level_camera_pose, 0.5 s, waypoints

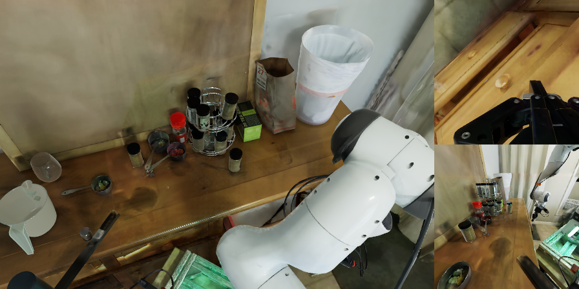R 337 1074 435, -44 87 21, -84 -48 24, 0. Camera 898, 1 78 63, 100 -2 0
R584768359456587521416452524000

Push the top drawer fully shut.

R579771379457587522417452527000
